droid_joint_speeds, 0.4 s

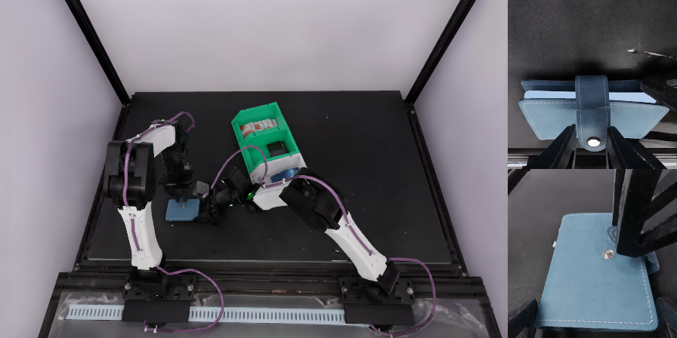R joints 55 139 82 24 -37 -14, 247 224 17, -12 89 -44, 99 7 -12, 77. L joints -3 118 81 -78 4 -5, 270 274 47, -44 -4 -90, 5 -100 2, 19. Camera -170 11 970, 51 3 -86, 2 -100 -2

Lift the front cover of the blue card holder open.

[0.00, 0.01, 0.01, 0.00, -0.02, 0.00, 0.26, 0.01, -0.01, -0.01, 0.04, 0.01, -0.01, 0.92]
